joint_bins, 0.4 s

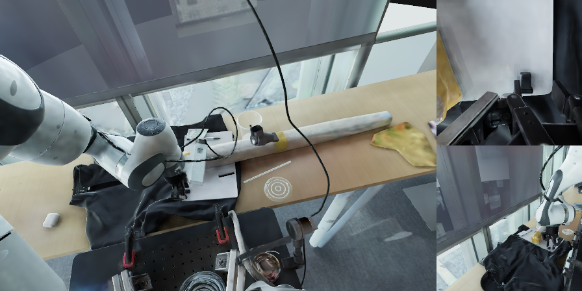R joints 33 45 -25 -127 63 161 -124, 481 -12 46, -1 -1 -100, -98 22 1, 40. Camera 44 -160 829, 61 0 -79, -16 -98 -12

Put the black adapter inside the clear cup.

126 131 131 130 131 129 126 116
